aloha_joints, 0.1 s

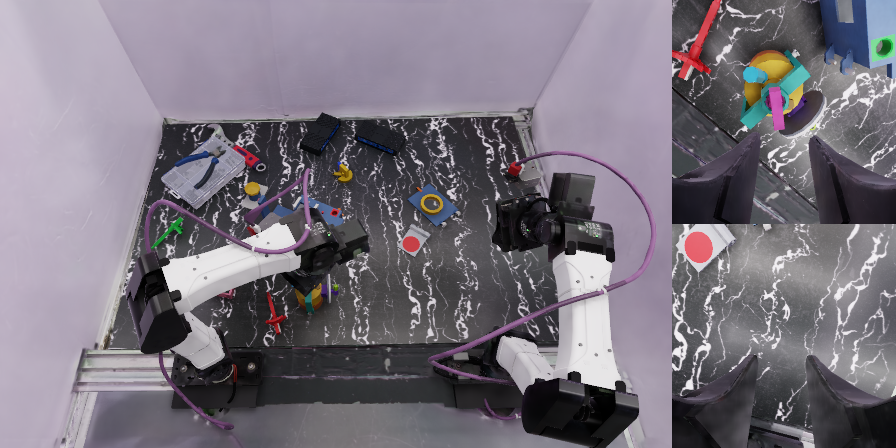R joints -13 55 59 -57 -18 -21, 228 -315 205, 61 17 -77, 26 -97 -1, 36. L joints -63 88 79 -86 -26 -116, 157 94 168, 35 26 -90, 76 -64 11, 35. Camera -178 29 962, 50 1 -87, -1 -100 -1
[-1.100, 1.533, 1.381, -1.501, -0.456, -2.022, 0.40, -0.228, 0.960, 1.023, -1.003, -0.315, -0.374, 0.42]

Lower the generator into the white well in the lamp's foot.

[-1.104, 1.513, 1.359, -1.505, -0.520, -2.041, 0.41, -0.230, 0.960, 1.023, -1.003, -0.315, -0.374, 0.43]
